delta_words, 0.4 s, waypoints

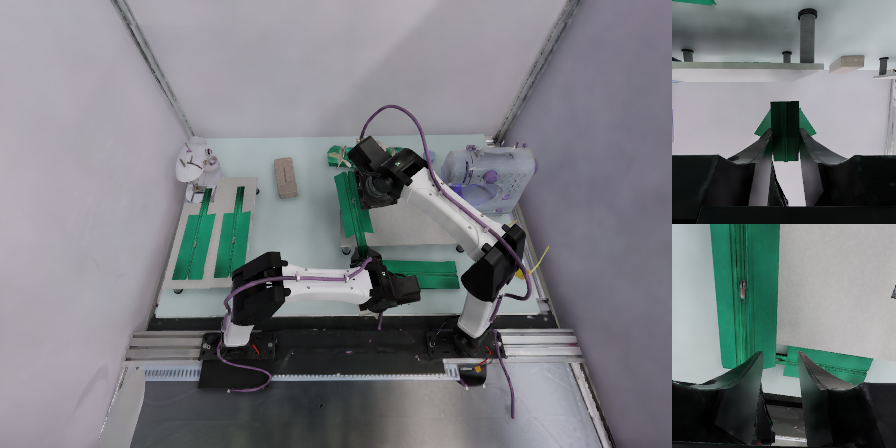R 83 730 499, -7 86 51, 98 -4 19, 35. L 53 814 395, -10 66 74, -99 1 -14, 25. Camera 958, -2 86 51, 100 2 0

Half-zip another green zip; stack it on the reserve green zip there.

R right 15 up 3 near 22 tipaway 4 ccw 5 tipleft 3 open 1 L left 37 up 7 near 13 ccw 12 tipright 15 close 12
